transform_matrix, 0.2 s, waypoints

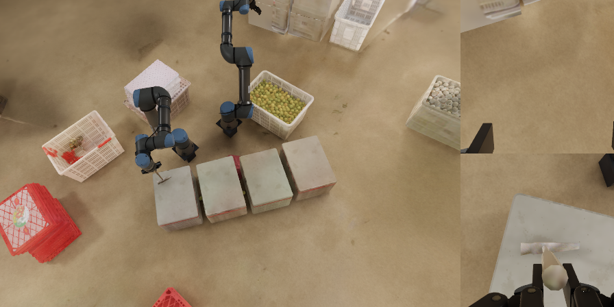R 227 -491 511, -26 3 -96, 8 100 0, 17. L -530 865 610, -9 49 -87, 99 15 -1, 87. Camera 1175 -363 2165, -41 19 -89, 54 84 -7
right matrix: -0.962 0.080 -0.262 0.227 0.076 0.997 0.025 -0.491 0.263 0.005 -0.965 0.511; gripper: 0.017
left matrix: -0.127 0.988 -0.090 -0.530 0.859 0.154 0.489 0.865 0.497 -0.015 -0.868 0.610; gripper: 0.087

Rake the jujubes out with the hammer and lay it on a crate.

right matrix: -0.961 0.122 -0.248 0.233 0.120 0.992 0.022 -0.490 0.249 -0.009 -0.969 0.511; gripper: 0.000
